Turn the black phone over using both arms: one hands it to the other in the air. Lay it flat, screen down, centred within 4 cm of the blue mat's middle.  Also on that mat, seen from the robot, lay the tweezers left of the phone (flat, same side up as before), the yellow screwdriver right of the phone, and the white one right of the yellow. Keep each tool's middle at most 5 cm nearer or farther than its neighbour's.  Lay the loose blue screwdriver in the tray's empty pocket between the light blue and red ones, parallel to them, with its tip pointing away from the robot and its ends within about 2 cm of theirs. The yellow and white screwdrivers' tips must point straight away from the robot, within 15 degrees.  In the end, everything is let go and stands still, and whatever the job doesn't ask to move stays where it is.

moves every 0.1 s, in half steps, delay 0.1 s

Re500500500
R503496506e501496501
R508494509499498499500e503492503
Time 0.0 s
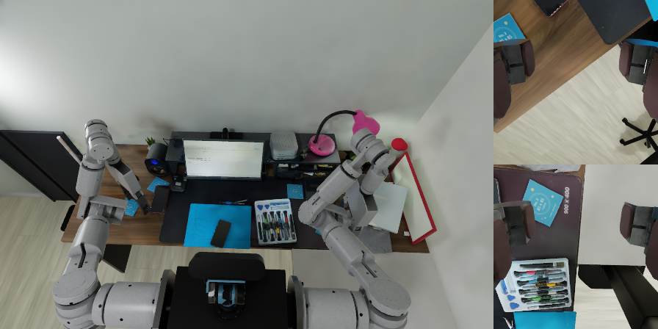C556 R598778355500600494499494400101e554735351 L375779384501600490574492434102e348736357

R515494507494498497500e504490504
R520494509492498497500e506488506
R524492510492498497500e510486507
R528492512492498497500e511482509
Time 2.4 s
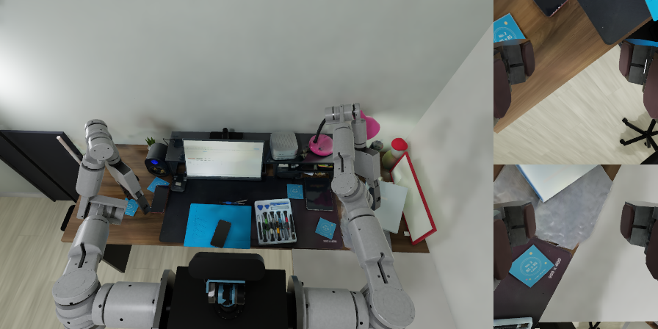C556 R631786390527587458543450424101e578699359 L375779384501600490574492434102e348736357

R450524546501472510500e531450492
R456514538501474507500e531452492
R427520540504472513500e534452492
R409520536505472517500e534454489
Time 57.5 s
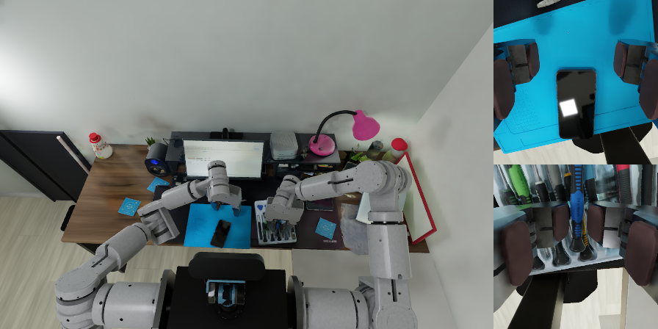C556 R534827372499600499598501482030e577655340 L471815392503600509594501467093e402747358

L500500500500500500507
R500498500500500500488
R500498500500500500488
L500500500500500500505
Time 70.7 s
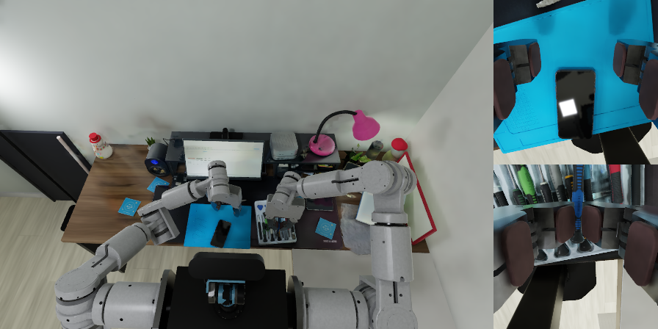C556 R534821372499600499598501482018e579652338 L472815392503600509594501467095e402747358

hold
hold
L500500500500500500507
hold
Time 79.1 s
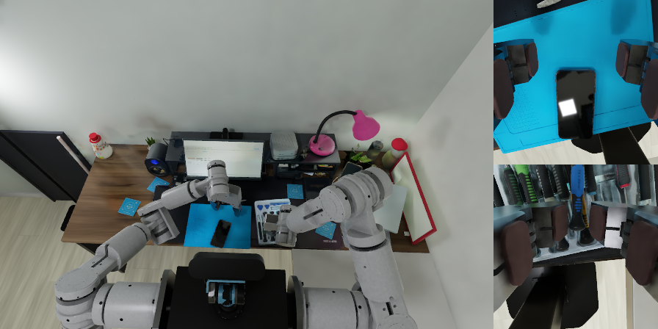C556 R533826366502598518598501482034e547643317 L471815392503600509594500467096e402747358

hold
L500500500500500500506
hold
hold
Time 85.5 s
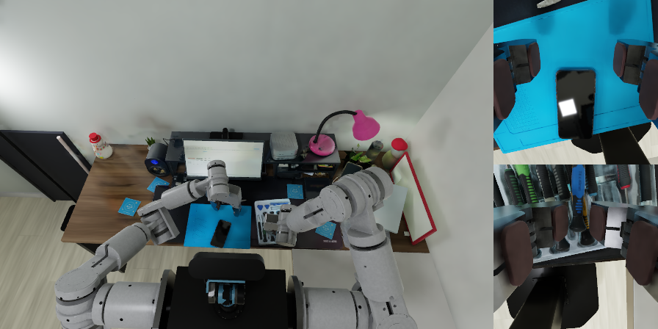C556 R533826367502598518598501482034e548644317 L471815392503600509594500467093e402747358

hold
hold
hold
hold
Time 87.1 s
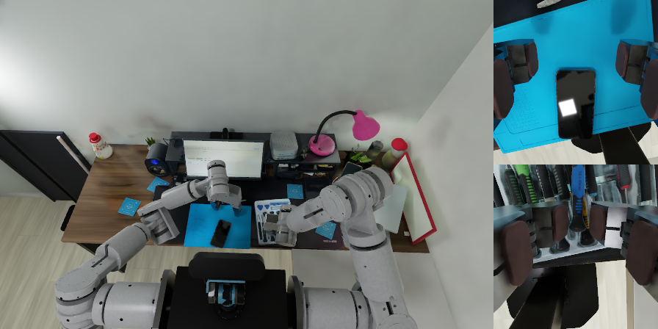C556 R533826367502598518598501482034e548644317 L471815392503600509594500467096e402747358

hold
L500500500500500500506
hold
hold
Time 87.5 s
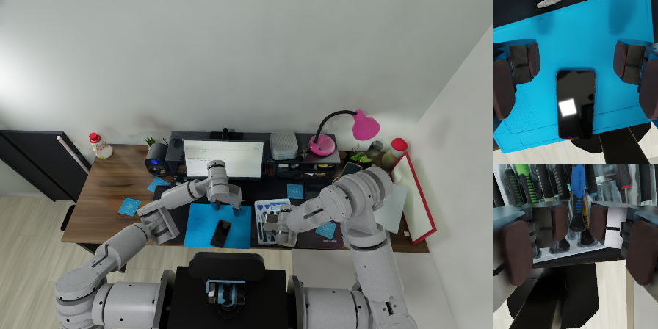C556 R533826367502598518598501482034e548644317 L471815392503600509594500467093e402747358

L500500500500500500505
hold
hold
hold
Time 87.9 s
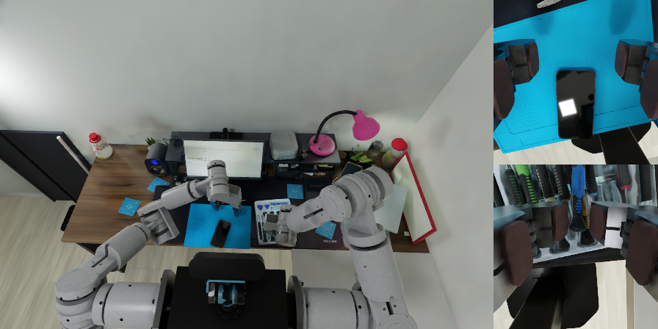C556 R533826367502598518598501482034e548644317 L471815392503600509594500467097e402747358

hold
hold
hold
hold
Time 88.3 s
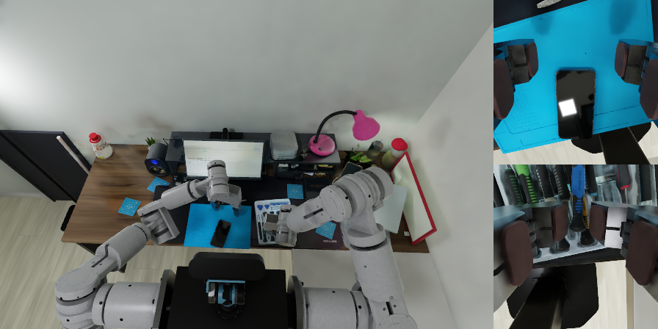C556 R533826367502598518598501482034e548644317 L471815392503600509594500467094e402747358

L500500500500500500505
hold
hold
L499500501500500500506
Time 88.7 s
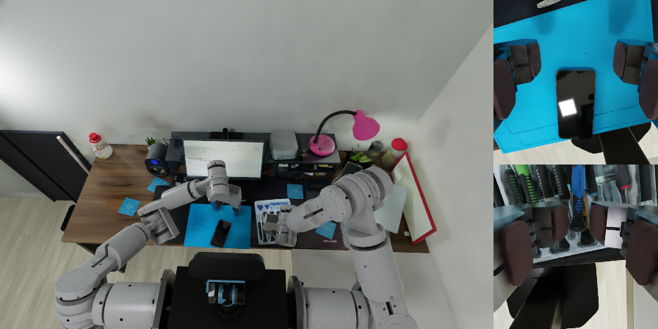C556 R533826367502598518598501482034e548644317 L471815392503600509594500467095e402747358

hold
hold
L500500500500500500507
hold
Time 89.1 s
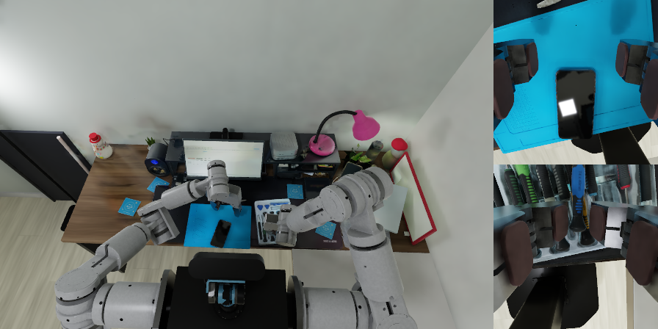C556 R533826367502598518598501482034e548644317 L471815392503600509594500467096e402747358

hold
L500500500500500500505
hold
hold
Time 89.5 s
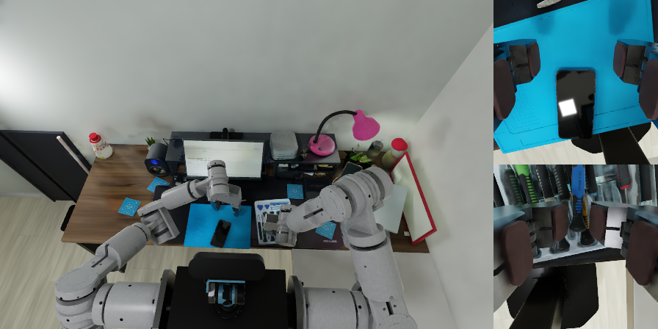C556 R533826367502598518598501482034e548644317 L471815392503600509594500467093e402747358

L500500500500500500505
R500500500500500500485
R500502500500500500485
hold
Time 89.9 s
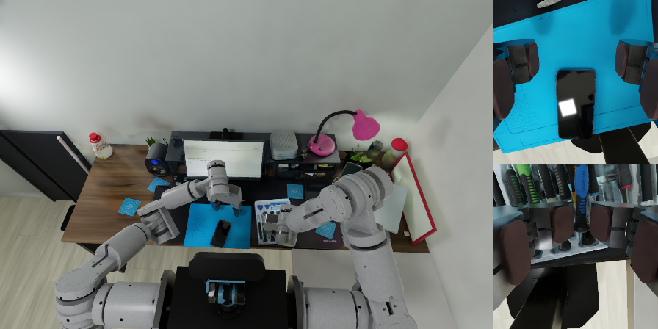C556 R533826367502598518598501482019e548644317 L471815392503600509594500467096e402747358

hold
hold
hold
R500496500500500500506
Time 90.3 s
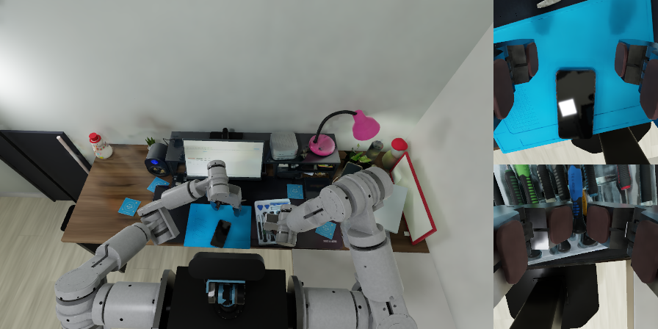C556 R533826367502598518598501482018e548643317 L471815392503600509594500467094e402747358

R500492500 L500500500500502500505
R500488500
R500484500
R500484500 L500500500500500500506
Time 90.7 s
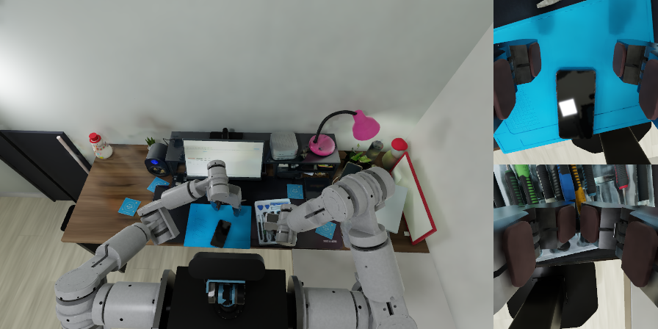C556 R534825367502598517598501482019e549643317 L471815392503600509594500467095e402747358

R499484501
R499492501
L500500500500500500507
hold
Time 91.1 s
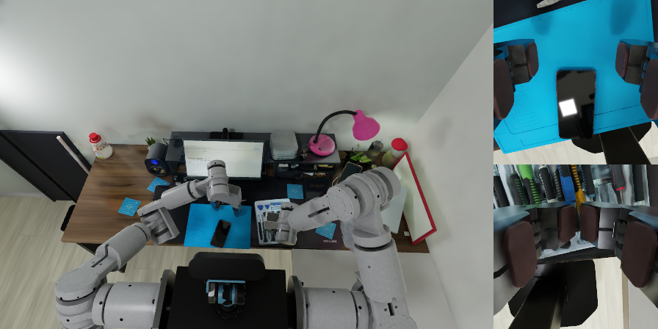C556 R534822367502598517598501482019e551641316 L471815392503600509594500467096e402747358

hold
L500500500500500500506
hold
hold
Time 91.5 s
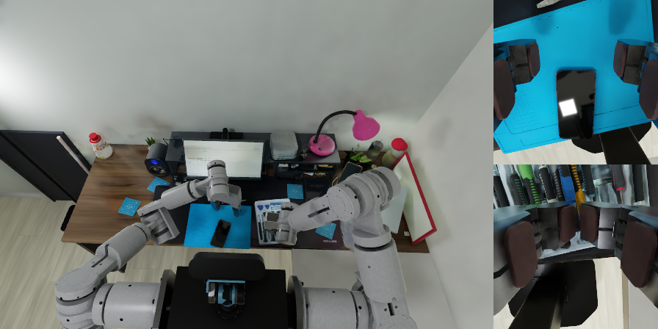C556 R534822367502598517598501482019e551641316 L471815392503600509594500467094e402747358

hold
hold
hold
hold
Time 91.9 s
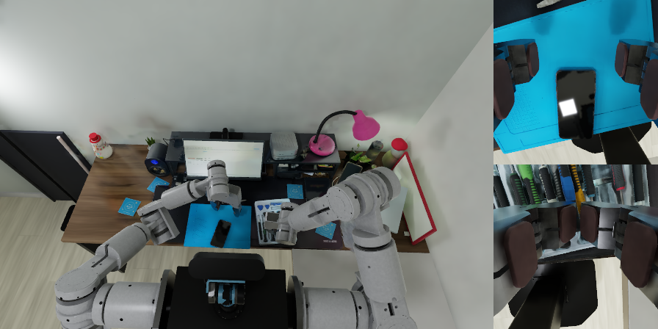C556 R534822367502598517598501482019e551641316 L471815392503600509594500467097e402747358

hold
hold
hold
hold
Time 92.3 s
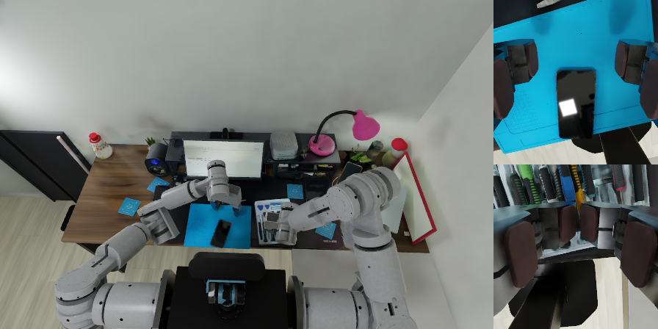C556 R534822367502598517598501482019e551641316 L471815392503600509594500467094e402747358

L500500500500500500505
hold
hold
L500500500500500500506
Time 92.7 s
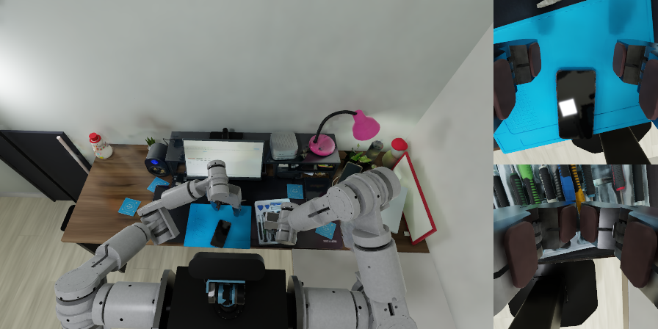C556 R534822367502598517598501482019e551641316 L471815392503600509594500467095e402747358

hold
hold
L500500500500500500507
hold
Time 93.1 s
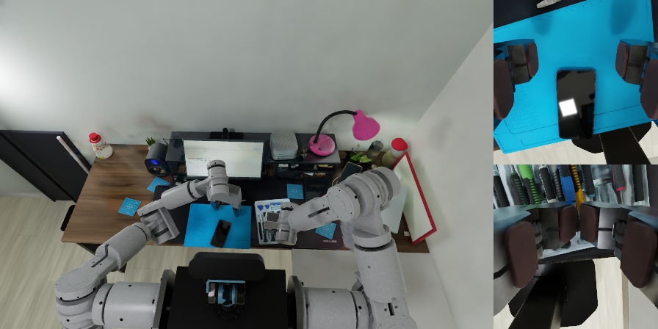C556 R534822367502598517598501482019e551641316 L471815392503600509594500467096e402747358

hold
L500500500500500500505
hold
hold
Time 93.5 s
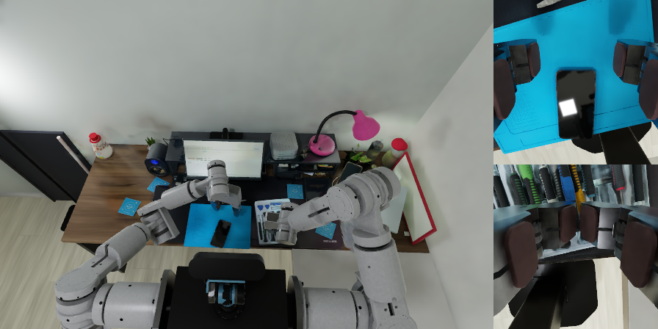C556 R534822367502598517598501482019e551641316 L471815392503600509594500467093e402747358

L500500500500500500505
hold
hold
hold
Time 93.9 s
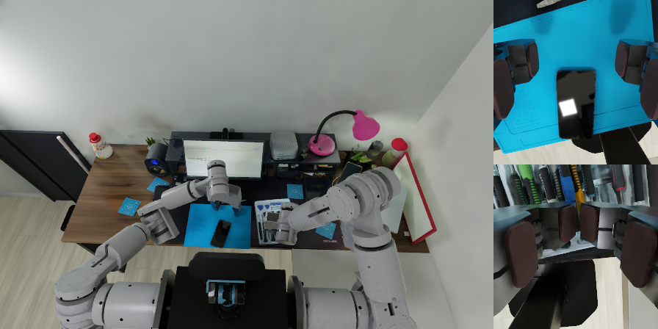C556 R534822367502598517598501482019e551641316 L471815392503600509594500467097e402747358

hold
hold
hold
hold
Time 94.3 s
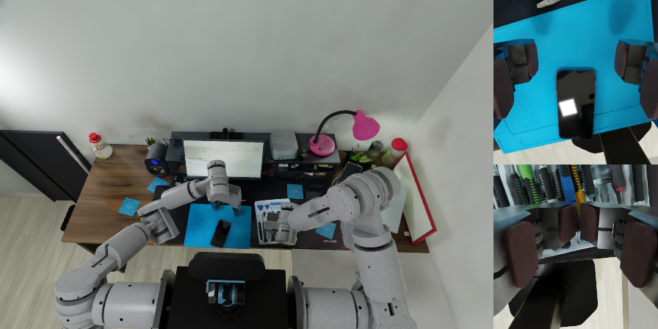C556 R534822367502598517598501482018e551641316 L471815392503600509594500467094e402747358

L500500500500500500505
hold
hold
L500500500500500500507
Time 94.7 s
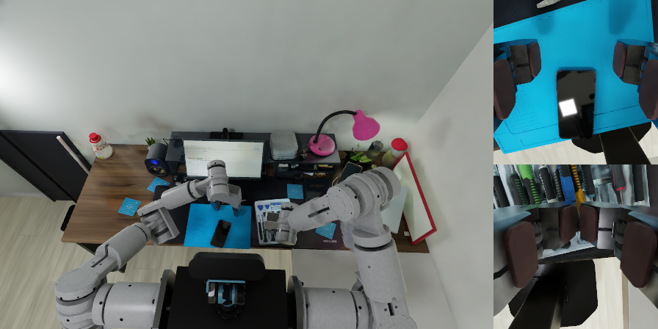C556 R534822367502598517598501482018e551641316 L471815392503600509594500467094e402747358

hold
hold
L500500500500500500506
hold
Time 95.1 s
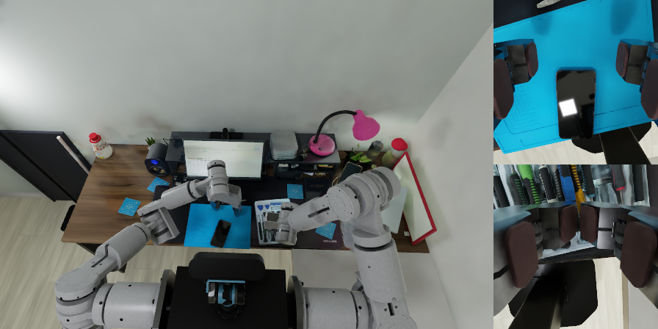C556 R534822367502598517598501482018e551641316 L471815392503600509594500467096e402747358

hold
L500500500500500500505
hold
hold
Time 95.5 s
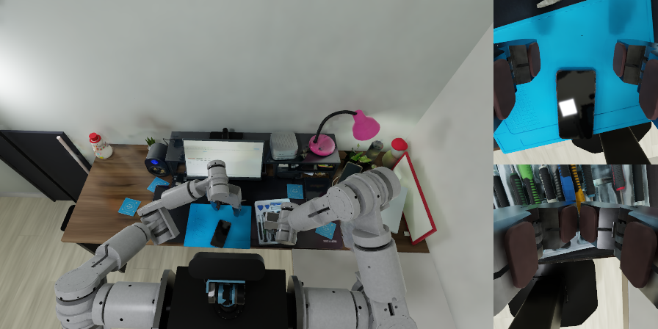C556 R534822367502598517598501482018e551641316 L471815392503600509594500467093e402747358

hold
hold
hold
hold
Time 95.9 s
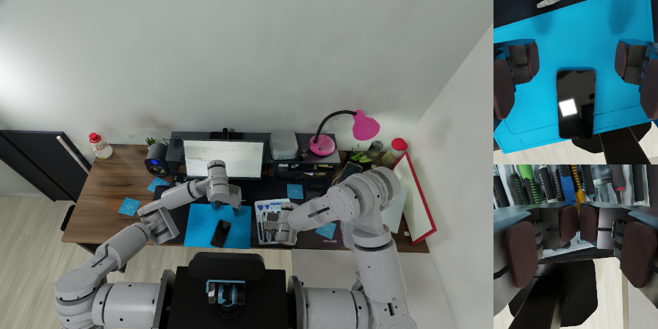C556 R534822367502598517598501482018e551641316 L471815392503600509594500467096e402747358

hold
L500500500501500501505
hold
hold
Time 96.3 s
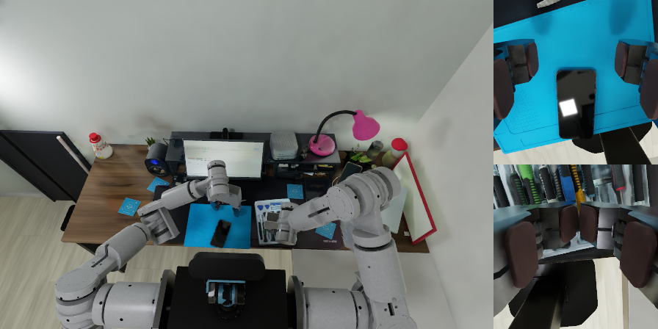C556 R534822367502598517598501482018e551641316 L471815392503600509594500466094e402747358

L500500500500500500505
hold
hold
L500500500500500500507
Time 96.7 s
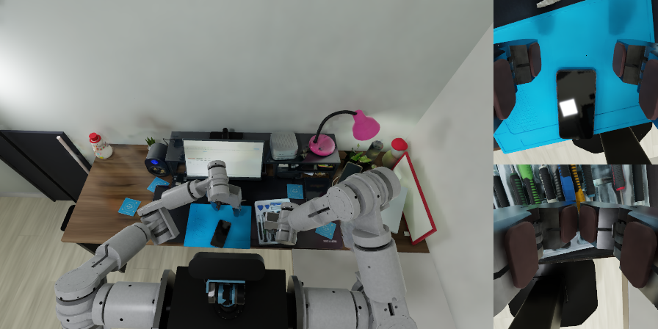C556 R534822367502598517598501482018e551641316 L471815392503600509594501466094e402747358

hold
hold
L500500500500500500506
hold
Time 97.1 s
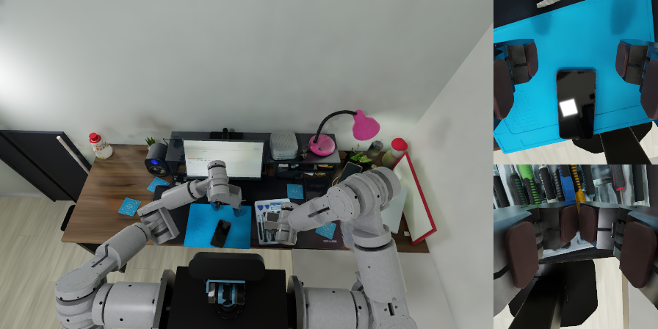C556 R534822367502598517598501482018e551641316 L471815392503600509594501466096e402747358

hold
hold
hold
hold
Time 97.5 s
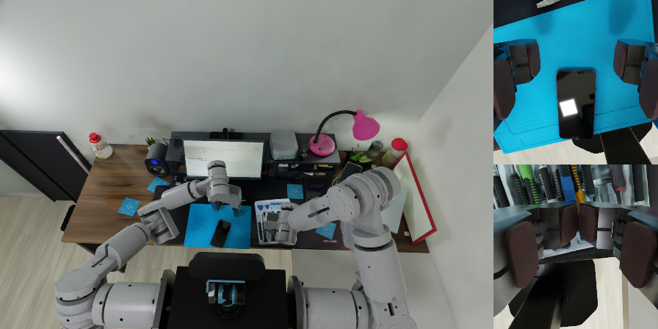C556 R534822367502598517598501482018e551641316 L471815392503600509594501466094e402747358

hold
hold
hold
hold
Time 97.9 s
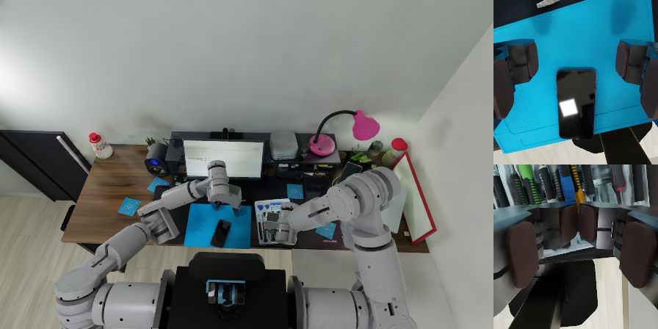C556 R534822367502598517598501482018e552641317 L471815392503600509594501466097e402747358

R501498493494496500540
R503498489492494500540 L500500500500500500505
R502498487490492501523
R503498486490492501509
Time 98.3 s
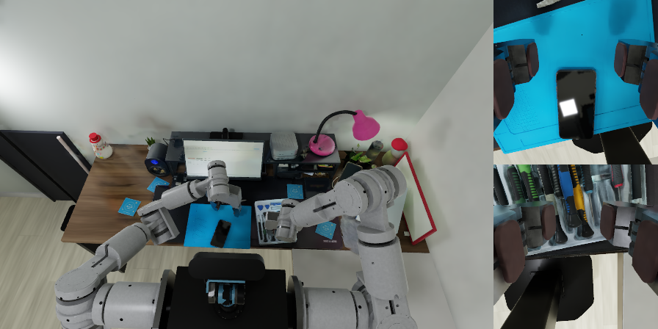C556 R535822365502599514599500486062e557641320 L471815392503600509594501466094e402747358

R500498486490494501500 L500500500500500500506
R500500489493494501500
R500500492493494501500
R503500492492494500500 L500498500500500500507
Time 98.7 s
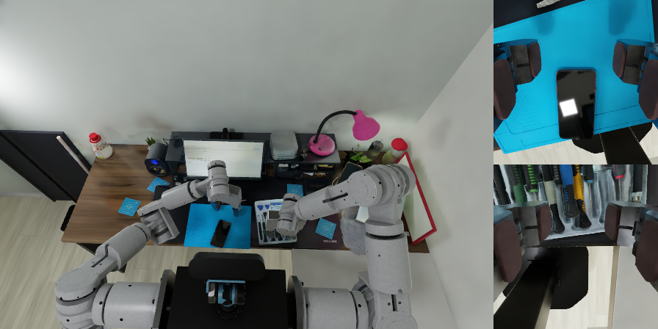C556 R535821362501600507600499491068e566642326 L471815392503600509594501466094e402747358

R499500493493496501500
R500500492493496501500
R501498493493496501500 L500500500500500500505
R499498493496496501500
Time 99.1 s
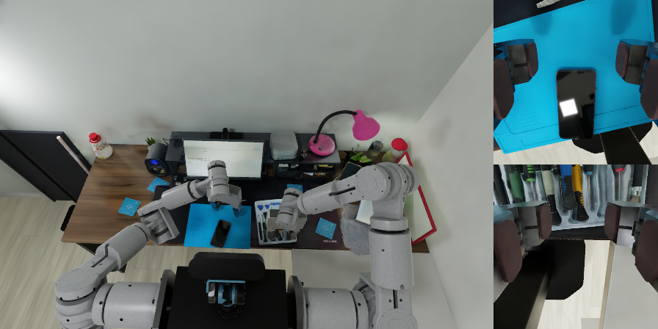C556 R536821361501600502600499496068e573645330 L471815392503600509594501466095e402747358

R500500494496496501500e503502503
R501500493 L500500500500500500505
R500498497497498500500
R501500496
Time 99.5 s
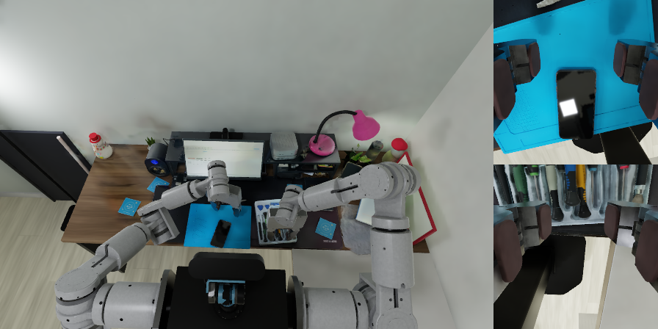C556 R535821360500600499600500499068e575645331 L471815392503600509594501466094e402747358

R501500496497498500500
R503500494494496500500
R499500496
R499500496497498500500e499502501
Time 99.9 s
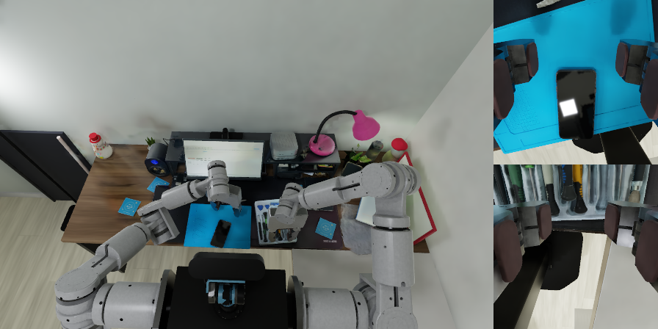C556 R536821359500600497600500501068e577647333 L471815392503600509594501466097e402747358

R501500496
R501500499497498500500 L500500500500500500505
R501498496496496501500
R500500494
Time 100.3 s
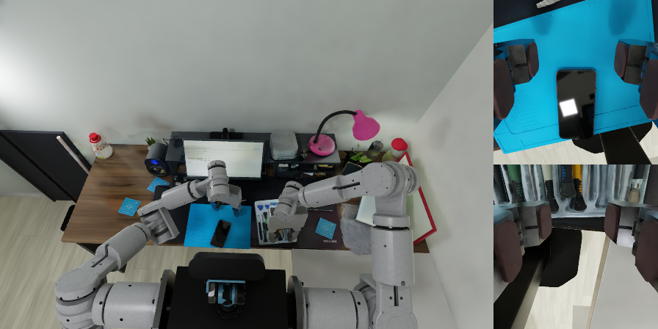C556 R536821358500600495600500503068e577647333 L471815392503600509594501466094e402747358

R501500496497498500500e494500500 L500500500500500500506
hold
hold
L500500500500500500507
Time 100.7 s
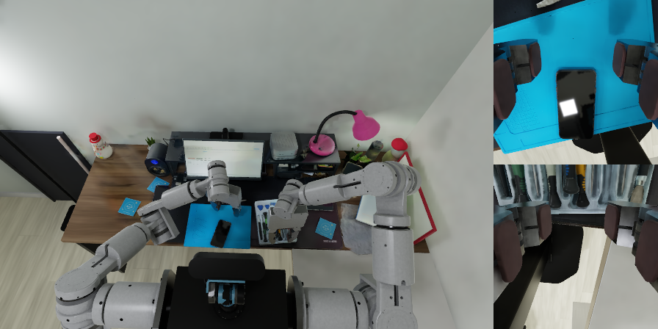C556 R536821357499600493600501504068e578648334 L471815392503600509594501466094e402747358

hold
hold
L500500500500500500506
hold
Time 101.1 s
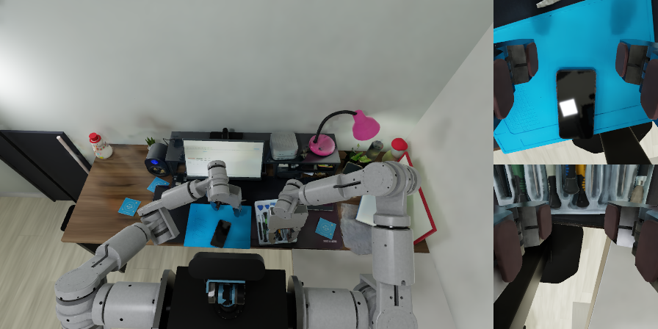C556 R536821357499600493600501504068e578648334 L471815392503600509594501466096e402747358

hold
hold
hold
hold
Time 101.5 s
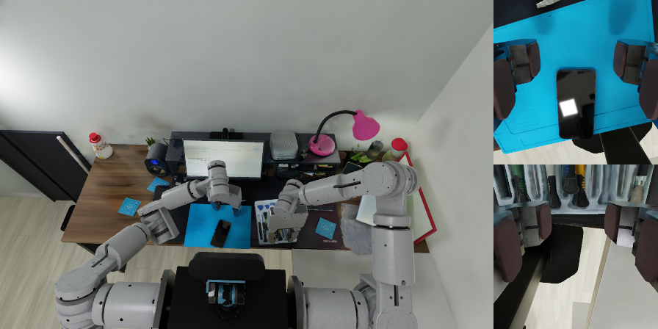C556 R536821357499600493600501504068e578648334 L471815392503600509594501466094e402747358

hold
hold
hold
hold
